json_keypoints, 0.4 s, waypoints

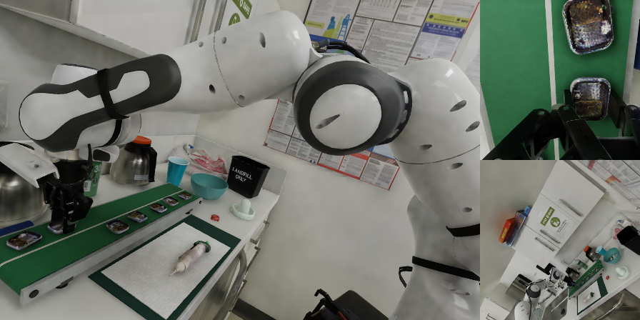R 598 448 60, 0 -1 -100, 91 41 0, 39. Camera 35 532 432, 69 -69 -23, -63 -72 29
{"arm": {"points": [597.9, 449.1, 179.6, 571.4, 435.8, 59.6, 625.3, 460.3, 59.6]}}

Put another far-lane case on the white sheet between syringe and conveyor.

{"arm": {"points": [549.5, 391.5, 211.3, 539.8, 386.8, 91.4, 558.1, 395.3, 91.3]}}
